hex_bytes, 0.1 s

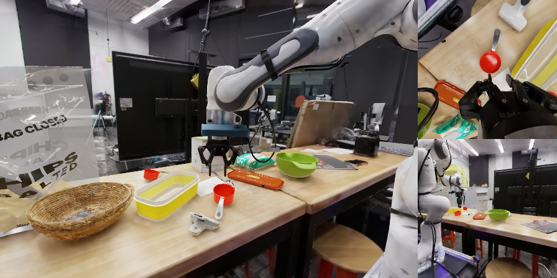R 37 232 637, 0 100 1, -100 0 0, 47. Camera 323, 1 18 98, 100 -3 0

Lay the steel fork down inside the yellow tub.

7547B77F17FE80178E764
